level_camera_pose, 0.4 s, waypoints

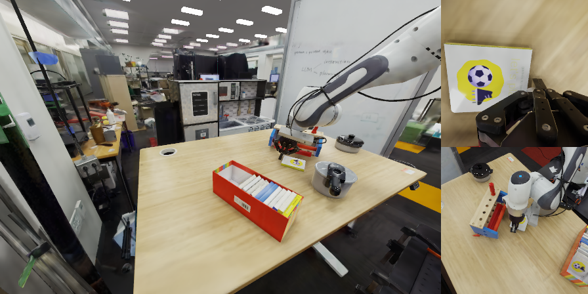R 315 389 669, -17 98 8, -89 -19 42, 2. Camera 406, 1 45 89, 100 -2 0
R579597417483598508411481542002

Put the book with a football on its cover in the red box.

R580597415482598508410480539002
